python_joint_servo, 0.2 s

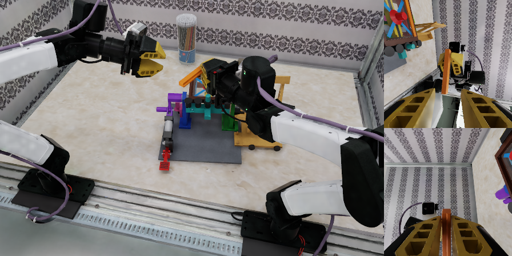R joints 41 55 29 24 -9 88, 249 -50 279, 64 77 -4, -2 -3 -100, 10. L joints -24 59 53 -16 49 -65, 216 53 308, 20 -94 -27, -5 -28 96, 31. Camera -433 -181 755, 69 17 -70, 23 -97 -1
right.servo_j([0.715, 0.955, 0.507, 0.420, -0.158, 1.544])
right.gripper.move(0.010)
left.servo_j([-0.427, 1.036, 0.920, -0.285, 0.853, -1.141])
left.gripper.move(0.031)

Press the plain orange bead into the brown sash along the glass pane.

right.servo_j([0.712, 1.053, 0.452, 0.867, -0.201, 1.636])
right.gripper.move(0.000)
left.gripper.move(0.030)
